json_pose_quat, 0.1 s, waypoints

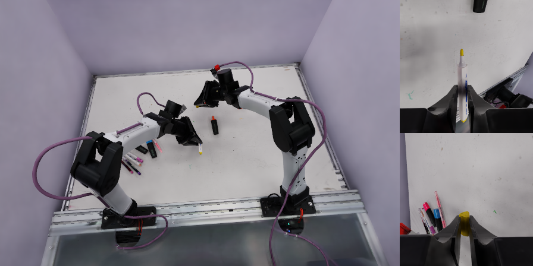R 446 11 116, 47 68 -57, 12 -69 -72, 12. L 268 22 89, 17 -59 -79, 16 -77 62, 12. Camera -137 27 889, 48 -2 -87, -7 -100 -2
{"right": {"position": [0.446, 0.011, 0.116], "rotation": [0.393, -0.885, 0.040, -0.246], "gripper": 0.012}, "left": {"position": [0.268, 0.022, 0.089], "rotation": [0.323, 0.939, 0.107, 0.055], "gripper": 0.012}}

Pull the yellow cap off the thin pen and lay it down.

{"right": {"position": [0.491, 0.008, 0.146], "rotation": [0.402, -0.869, 0.034, -0.286], "gripper": 0.000}, "left": {"position": [0.233, 0.020, 0.084], "rotation": [0.316, 0.943, 0.103, 0.022], "gripper": 0.000}}
